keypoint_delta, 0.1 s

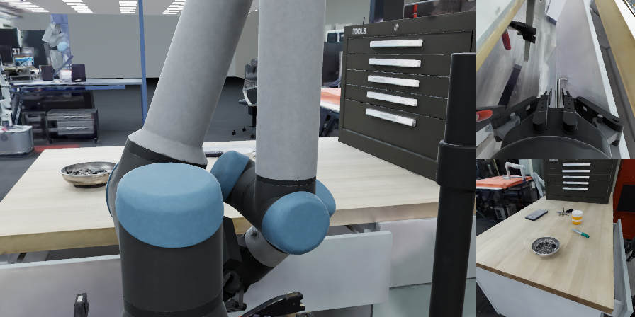R -55 434 777, -61 75 28, -19 -47 86, 24. Camera 321, 0 22 98, 100 0 0

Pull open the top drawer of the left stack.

R501499499501502496499497504
